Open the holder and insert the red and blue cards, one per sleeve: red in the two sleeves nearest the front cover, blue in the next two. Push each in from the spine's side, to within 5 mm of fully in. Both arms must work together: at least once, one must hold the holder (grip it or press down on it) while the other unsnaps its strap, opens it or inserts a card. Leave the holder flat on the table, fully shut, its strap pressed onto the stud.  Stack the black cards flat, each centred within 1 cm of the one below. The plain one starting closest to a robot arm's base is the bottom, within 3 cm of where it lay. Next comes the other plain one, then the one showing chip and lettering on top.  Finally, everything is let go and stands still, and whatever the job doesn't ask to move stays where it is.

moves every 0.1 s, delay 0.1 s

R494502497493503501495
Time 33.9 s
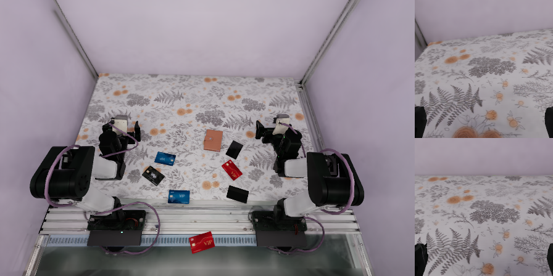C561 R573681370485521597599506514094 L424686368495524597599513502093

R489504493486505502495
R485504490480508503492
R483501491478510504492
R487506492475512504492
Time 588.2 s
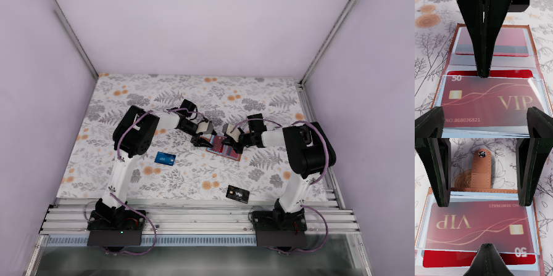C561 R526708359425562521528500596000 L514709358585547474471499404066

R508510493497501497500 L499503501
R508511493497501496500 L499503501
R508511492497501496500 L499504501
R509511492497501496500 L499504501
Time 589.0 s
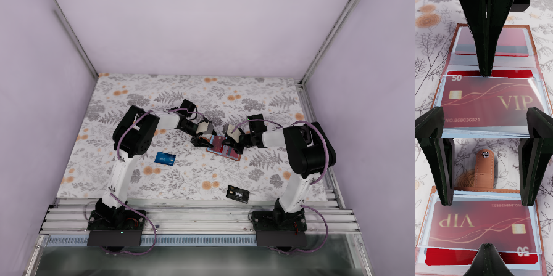C561 R526708358424561521526500596000 L514709358585547474471499404066

R509510493497502496500 L499503501
R509510493496502496500 L499503501
R509510493496502496500 L499503501
R509510494497502495500 L499503501
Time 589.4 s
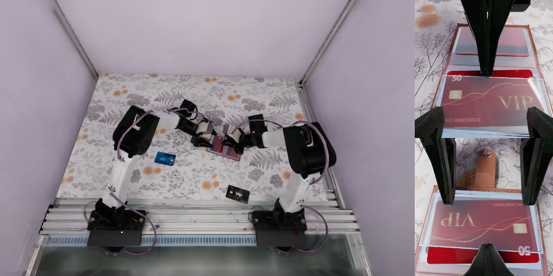C561 R526708358424561520526500597000 L514709358585547474471499404066

R509510494497502495500 L499503501
R509510494497502495500 L499503502
R509510494497502495500 L499504501
R509510494496502495500 L499503501
R509510494497502495500 L499503501
R509510494497502495500 L499504501
R509510494497502495500 L499503501
R509510494496502495500 L499503502
R509510494496502495500 L499503502
R507508495497502495500 L499503502
R505505496497502495500 L499503501
R503503498497502495500 L499503501
R503500500497503495500 L499503501
R504497500497503495500 L499503501
R504493501498503496500 L499503501
R504490501499503496500 L499504501
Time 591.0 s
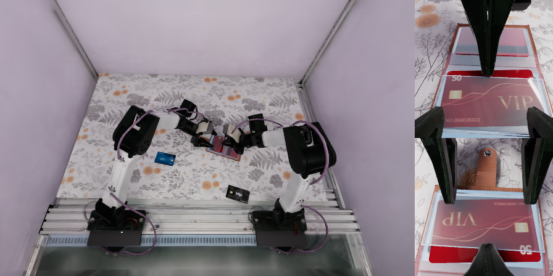C561 R526708358424562519526502597000 L514709358585547474471500404066

R503487503500502496500 L499503502
R502487506502502497500 L499503502
R500486510504502498500 L499503502
R497482516508501500500 L499504501
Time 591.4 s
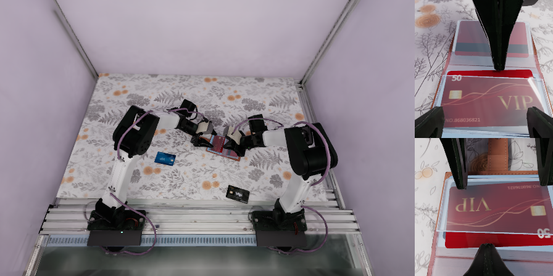C561 R528709354427566515527509596000 L514709358585547474471500404066

R497482516508501500500 L499503501
R498482516508501500500 L499503501
R497482516508501500500 L499504501
R497482516508501500500 L499504501
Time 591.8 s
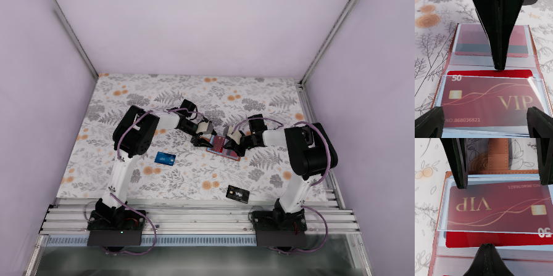C561 R528709354427567514527509596000 L514709358585547474471500404066

R497483516509501501500 L499503502
R496484515508501502500 L499503501
R495485514508500504500 L499503502
R494486512507499504500 L499503501
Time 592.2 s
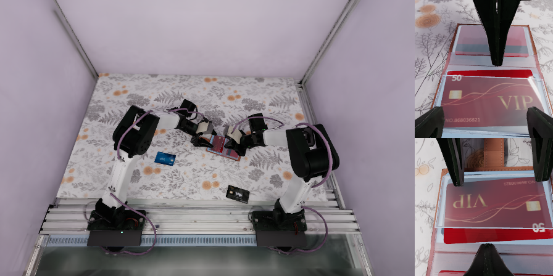C561 R528708355430569516529508595000 L514709358585547474471500404066

R494489510506499504500 L499503502
R495492506504499503500 L499504501
R496495503502499503500 L499503501
R497497500 L499503501
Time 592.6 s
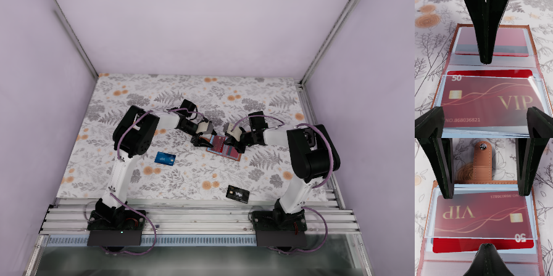C561 R528706358429567520530503595000 L514709358585547474471500404066

R498498498 L499504501
R498499498 L499503502
R499500498 L499504502
L499503501
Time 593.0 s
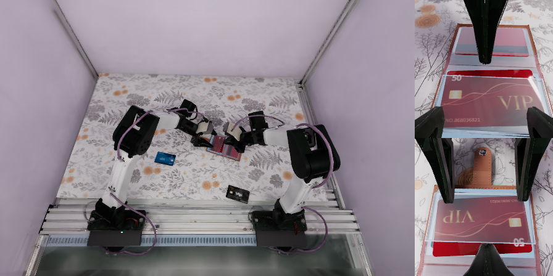C561 R527705358428566520529503596000 L514709358585547474471500404066

L499504501
L499504501
R501502499500499498540 L498503502
R501503498499499497540 L499504501
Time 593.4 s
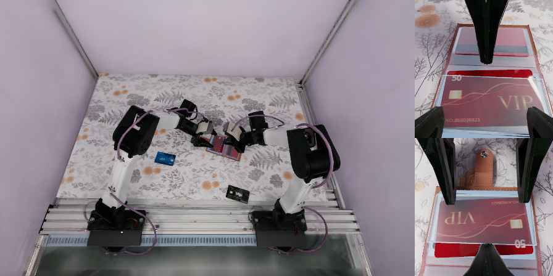C561 R527705358427566520529503596006 L514709358585547474471500404066

R501504498499499496540 L499504501
R501506496498498496540 L499503501
R502507496498498496540 L499503501
R503508496498499496532 L499503502
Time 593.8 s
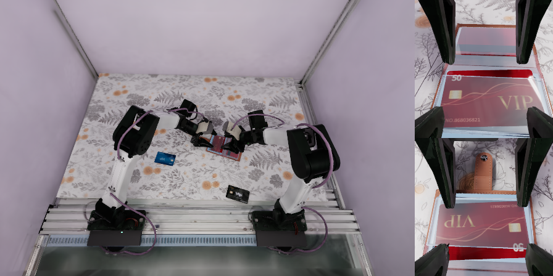C561 R526704358427566519528503596070 L514709358585547474471500404066

R503509496498499496514 L499504501
R503509495498500496507 L499504501
R503509495498500496500 L499503501
R503508496499500496500 L499503501
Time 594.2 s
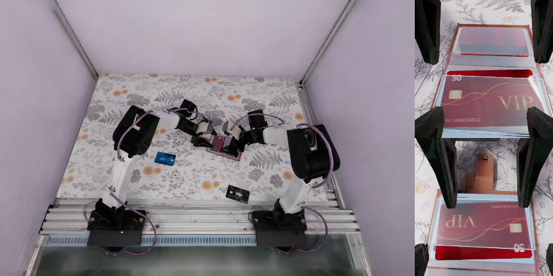C561 R526704358427566519527503596092 L514709358585547474471500404066

R503508498499500497500 L499503502
R503506498 L499504502
R502505498 L499503502
R502505498 L499504501
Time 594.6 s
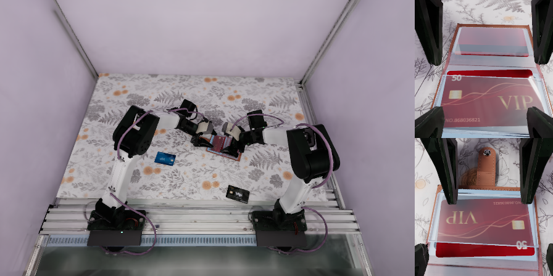C561 R527705357429568518527502596092 L514709358585547474471500404066

R501504499 L499504501
R501503499 L499503501
R501502499 L499503502
L499503502
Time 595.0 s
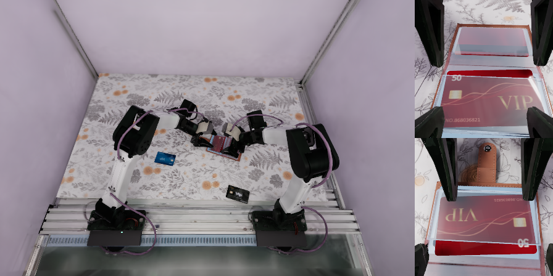C561 R527706357429568518527503596092 L514709358585547474471500404066

L499503501
L499504501
L499504501
L499503502
L499503501
L499503501
L499504501
R500501499500500500495 L499503502
R500502498500500499495 L499503502
R500502498 L499504502
R500503498500499499500 L499504501
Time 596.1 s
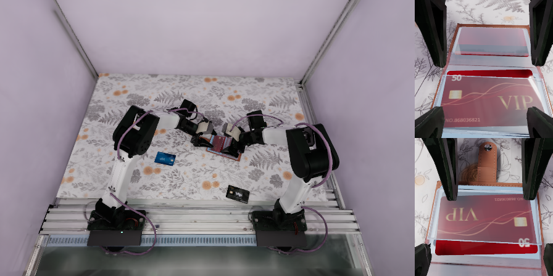C561 R527706357429568518527503596088 L514709358585547474471500404066

R500502499 L499503501
R500503498500499498500 L499503501
R500503498 L499503501
R500503498 L499504501
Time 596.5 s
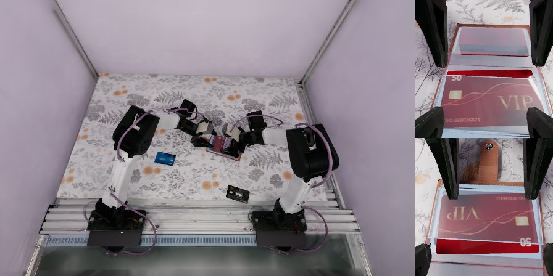C561 R527706357429569517526503596088 L514709358585547474471499404066

R499503499 L499504501
R499503499 L499504502
R499502499 L499503502
L499504502
L499504501
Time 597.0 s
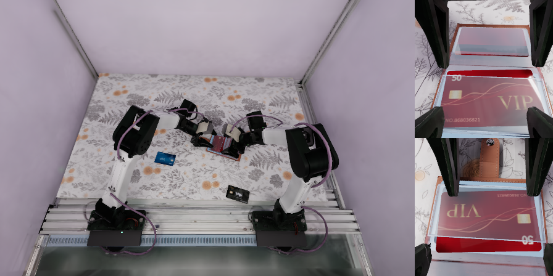C561 R527707357430570517526503596088 L514709358585547474471499404066

L499503501
L499503501
L499504501
L499503501
L499504501
L499503502
L499503502
L499503502
L499504501
L499504501
L499503501
L499503501
L499504501
R499499501 L499503502
R499499501500499500500 L499503502
R498499501 L499504501
R498499501 L499504501
R499499502 L499503501
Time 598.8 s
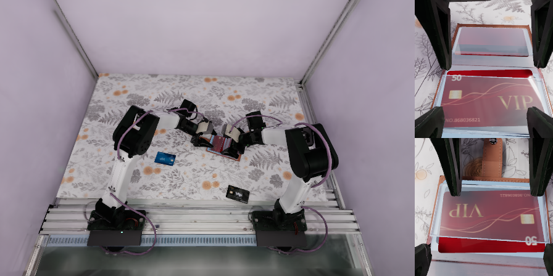C561 R527707356431570516526503597088 L514709358585547474471499404066

L499504502
R499499502 L499503502
L499503501
L499503501
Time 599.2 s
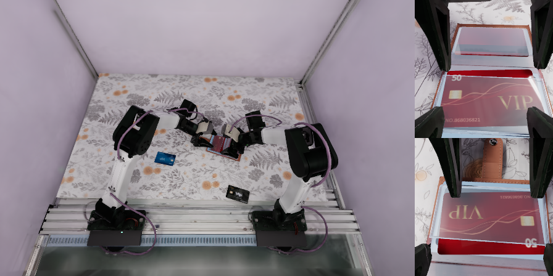C561 R527707356431570516525503597088 L514709358585547474471499404066

L499504501
L499504502
L499504502
L499504502
L499504501
L499503501
L499503501
L499504501
L499504501
L499503502
L499504502
R500501500 L499503502
L499504501
R500502500 L499504501
R500503500 L499504501
R500503500 L499503501
R500503500 L499504501
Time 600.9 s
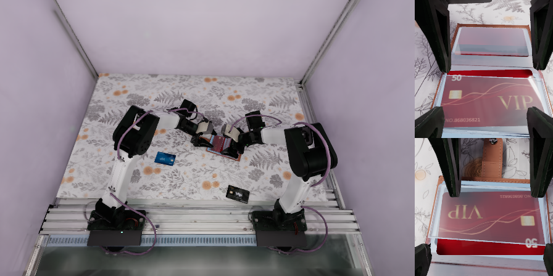C561 R527708356431570516525503597088 L514709358585547474471499404066

R500504501 L499504502
R500504501 L499503502
R500504500 L499503502
R500504500 L499504501
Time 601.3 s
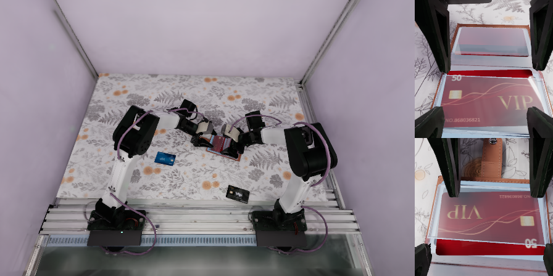C561 R526708357431570516525503597088 L514709358585547474471499404066

R500504500 L499503501
R500504500 L499503501
R500504500 L499504501
R500504500 L499504501
R500504500 L499504501
R500504499 L499503502
R500504499 L499503502
R500504499 L499503502
R500504499 L499503501
R500504499 L499503501
R500504499 L499504501
R500504499 L499504502
R500504499 L499503502
R500504499 L499503501
R500504499 L499503501
R500504500 L499503501
R500504500 L499503501
R500504500 L499504502
R500504501 L499503501
R500504501 L499503502
R499504502 L499503501
R499504501 L499503502
R499504501 L499503501
R500504501 L499503501
R500504501 L499503501
R499504502 L499503502
R499504501 L499504502
R500504501 L499503502
R500504501 L499503501
R500504501 L499503501
R500504501 L499503501
R499504501 L499503501
R500504501 L499503501
R500504501 L499503501
R500504501 L499503502
R500504501 L499503502
R500504501 L499503501
R499504501 L499503501
R500502501 L499503501
R500500500 L499503501
R500499500 L499503501
R501497500 L499503501
R501497500 L499503502
R501497500 L499503501
R501497499 L499503501
R501497500 L499503501
R500497500 L499503502
R500497500 L499503502
R500497500 L499503501
R500497501 L499503501
R500497501 L499503501
R499497501 L499503502
R499497501 L499503501
R499497501 L499503501
R499497501 L499503501
R499497501 L499503502
R499497501 L499503502
R499497501 L499503501
R499497501 L499503501
R499497501 L499503501
R499497501 L499503501
R499497501 L499503501
R499497501 L499504501
R499497501 L499504502
R499497501 L499503502
R499497501 L499503501
R499497501 L499503501
R499497501 L499503501
R499497501 L499503502
R499497501 L499503502
R499497501 L499503502
R499497501 L499503501
R499497501 L499503501
R499497501 L499504501
R499498501 L499503501
R499497501 L499503501
R499497501 L499503501
R499498501 L499503501
R499497501 L499503502
R499497501 L499503502
R499497501 L499504501
R499498501 L499503501
R499497501 L499503501
R499497501 L499503502
R499497501 L499503501
R499497501 L499503501
R499497501 L499503501
R499497501 L499503501
R499497501 L499503502
R499498501 L499503501
R499497501 L499503502
R499497501 L499503501
R499498501 L499503502
R499497501 L499503501
R499497501 L499503501
R500490500 L499504501
R501483500 L499503501
R501483500 L499503501
R501484500 L499503501
R501485500 L499503502
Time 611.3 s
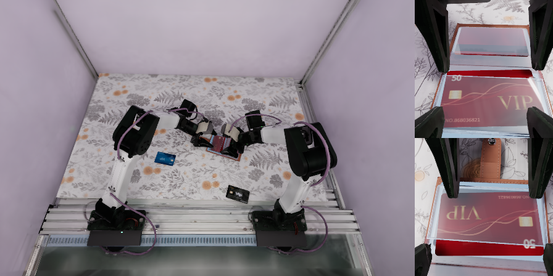C561 R526708357431570515525504597088 L514709358585547474471499404066

R501485500 L499503502
R501485501 L499504501
R501486502 L499504501
R501490502 L499503501
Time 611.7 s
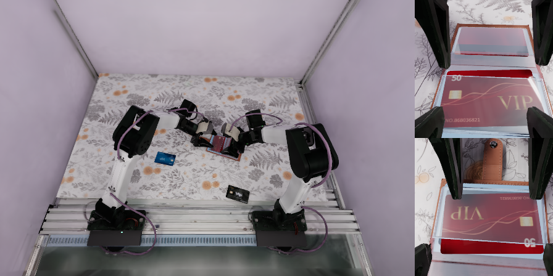C561 R526705357431570515525504597088 L514709358585547474471499404066

R501497500 L499503501
R501501499 L499504501
R501502499 L499503502
L499503502
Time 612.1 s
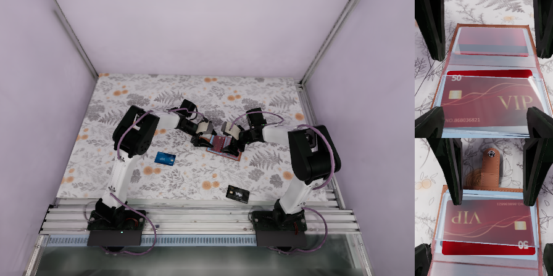C561 R526703357431570516525503597088 L514709358585547474471499404066

L499504502
L499503501
L499503501
L499503501
L499503502
L499503501
L499504501
R500503499500499501505 L499504501
R501505499500499501505 L499504502
R501507499 L499503502
R502510500 L499503502
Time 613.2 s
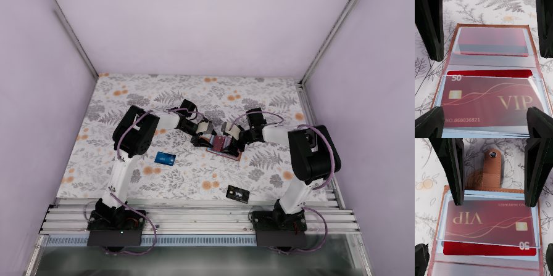C561 R526703357430570516524502597092 L514709358585547474471499404066

R503512500 L499504501
R504514499 L499504501
R504512499 L499503501
R503510498 L499503502
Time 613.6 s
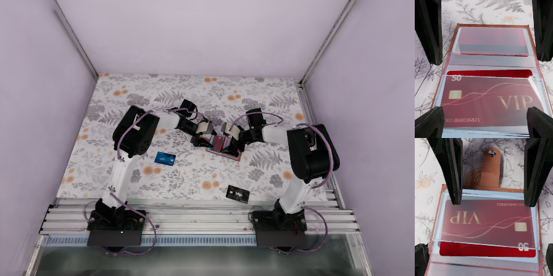C561 R526704357430569516523502597092 L514709358585547474471499404066

R503509497 L499504501
R503509496 L499504501
R503510496 L499503501
R503511496 L499503502
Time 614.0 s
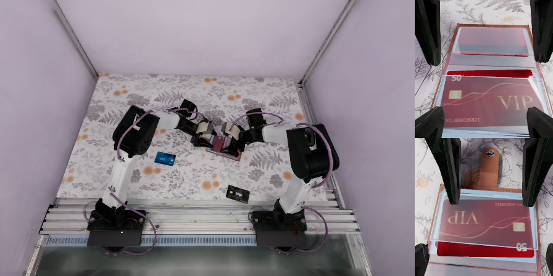C561 R526704357430569516523501597092 L514709358585547474471499404066

R503510497 L499503502
R502508499 L499504502
R501505500 L499504501
R501504500 L499504501
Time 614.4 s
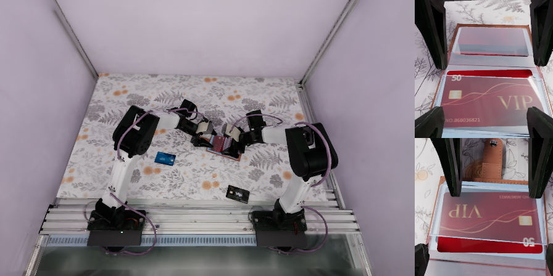C561 R527707357430570515524503597092 L514709358585547474471499404066

R501505499 L499503501
R501505499 L499503502
R501505499 L499503502
R501504499 L499503502
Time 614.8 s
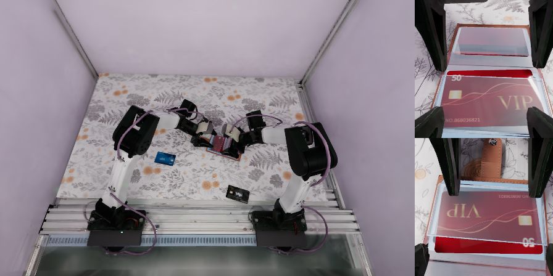C561 R527708357430569515524502597092 L514709358585547474471499404066

R501503499 L499504501
R501502499 L499503501
R501502499 L499504501
R501502499 L499504501
R500502499 L499504501
L499503501
L499504502
